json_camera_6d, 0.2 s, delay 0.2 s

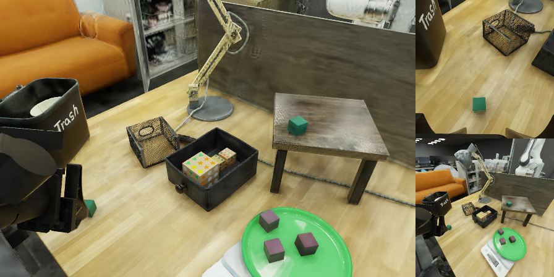R -243 130 490, 14 2 99, 99 8 -14, 55. Camera 468, -2 -80 -60
{"arm": {"position": [-0.243, 0.130, 0.490], "rotation": [0.081, -0.997, 0.005, 0.987, 0.079, -0.137], "gripper": 0.055}}

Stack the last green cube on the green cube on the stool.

{"arm": {"position": [-0.253, 0.131, 0.491], "rotation": [0.062, -0.998, -0.001, 0.991, 0.062, -0.115], "gripper": 0.055}}
